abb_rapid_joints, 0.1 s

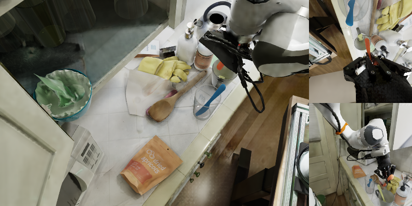R joints -22 -15 -2 -149 -28 139 115, 387 -226 207, -2 -32 -95, 88 -45 14, 13. Camera 432 353 870, 17 -42 -89, -93 -36 0
MoveAbsJ [-21.9,-14.8,-1.9,-149.4,-28.2,139.1,115.1], vmax, fine, tool0;
g_MoveTo 13.1;

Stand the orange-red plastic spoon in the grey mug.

MoveAbsJ [-23.7,-15.0,-0.3,-148.9,-34.8,135.6,118.9], vmax, fine, tool0;
g_MoveTo 0.0;
